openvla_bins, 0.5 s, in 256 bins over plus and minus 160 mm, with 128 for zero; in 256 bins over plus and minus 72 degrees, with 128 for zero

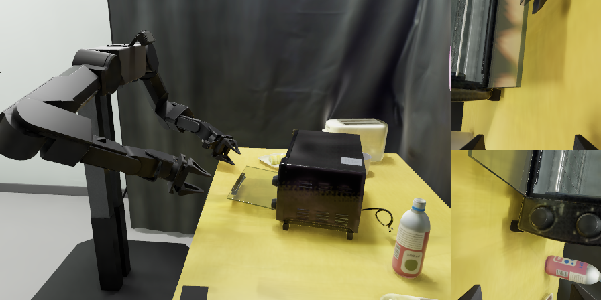R -64 94 1061, 89 33 32, 42 -87 -25, 49. L 38 32 1461, 62 55 -55, -44 83 33, 49. Camera 589, 0 -94 -34

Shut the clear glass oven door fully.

128 128 128 128 128 128 127 163 151 86 133 137 129 127
